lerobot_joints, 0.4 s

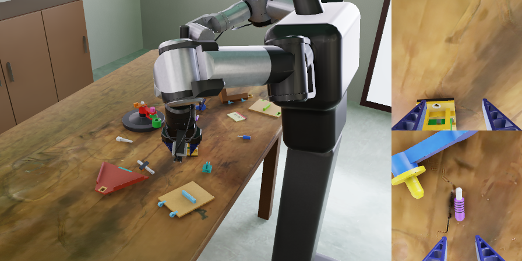R joints -90 -46 84 -83 -93 71 42, 411 -96 57, 1 1 -100, -96 -27 -1, 28. L joints -82 82 -96 -125 78 42 -92, 316 183 47, 12 -22 -97, 91 42 2, 54. Camera -241 1130 788, 40 -76 -51, -88 -47 0
{"right_j1.pos": -90.0, "right_j2.pos": -45.8, "right_j3.pos": 83.5, "right_j4.pos": -83.4, "right_j5.pos": -92.9, "right_j6.pos": 70.9, "right_j7.pos": 42.1, "right_grip.pos": 27, "left_j1.pos": -82.0, "left_j2.pos": 82.1, "left_j3.pos": -96.3, "left_j4.pos": -125.3, "left_j5.pos": 77.7, "left_j6.pos": 42.3, "left_j7.pos": -91.6, "left_grip.pos": 52}

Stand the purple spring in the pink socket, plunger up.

{"right_j1.pos": -88.9, "right_j2.pos": -44.1, "right_j3.pos": 84.4, "right_j4.pos": -81.1, "right_j5.pos": -92.2, "right_j6.pos": 70.0, "right_j7.pos": 41.3, "right_grip.pos": 26, "left_j1.pos": -82.0, "left_j2.pos": 82.1, "left_j3.pos": -96.3, "left_j4.pos": -125.3, "left_j5.pos": 77.7, "left_j6.pos": 42.3, "left_j7.pos": -91.6, "left_grip.pos": 51}
